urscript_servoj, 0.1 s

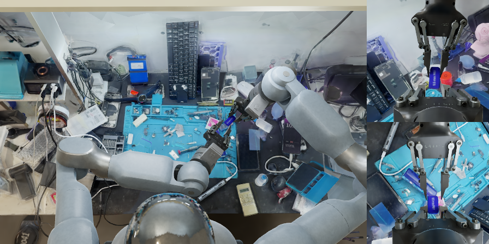R joints 17 32 -50 94 2 19 -75, 481 -204 159, 4 32 -95, 60 75 28, 22. L joints 1 -74 69 -110 -75 20 -68, 464 -183 146, 78 -43 -46, -58 -78 -24, 31. Camera 14 -15 1269, 38 -1 -93, -1 -100 1
servoj([0.2985, 0.5539, -0.8698, 1.6482, 0.0383, 0.3344, -1.3006]) # right
rq_move(202) # right
servoj([0.0136, -1.2981, 1.1962, -1.9124, -1.3041, 0.3442, -1.1829]) # left
rq_move(179) # left

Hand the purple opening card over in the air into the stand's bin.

servoj([0.3001, 0.5501, -0.8694, 1.6410, 0.0286, 0.3544, -1.3020]) # right
rq_move(229) # right
servoj([0.0096, -1.2757, 1.2006, -1.9558, -1.3066, 0.3598, -1.1902]) # left
rq_move(164) # left
